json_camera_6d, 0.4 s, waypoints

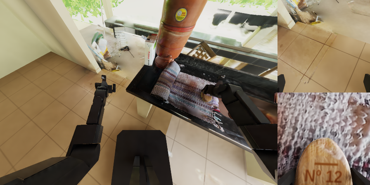R 521 -5 592, 14 6 99, 94 30 -15, 63. L -261 -66 651, -12 -46 88, 98 5 17, 99. Base. Camera 545, -1 -50 -87
{"right": {"position": [0.521, -0.005, 0.592], "rotation": [0.306, -0.952, 0.011, 0.942, 0.301, -0.151], "gripper": 0.063}, "left": {"position": [-0.261, -0.066, 0.651], "rotation": [0.120, -0.889, -0.442, 0.985, 0.051, 0.166], "gripper": 0.099}, "base": [0.000, 0.000, 0.000]}

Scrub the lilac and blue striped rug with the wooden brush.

{"right": {"position": [0.511, 0.008, 0.597], "rotation": [0.321, -0.946, 0.046, 0.933, 0.307, -0.188], "gripper": 0.040}, "left": {"position": [-0.262, -0.066, 0.651], "rotation": [0.122, -0.889, -0.440, 0.984, 0.052, 0.169], "gripper": 0.099}, "base": [0.000, 0.000, -0.002]}
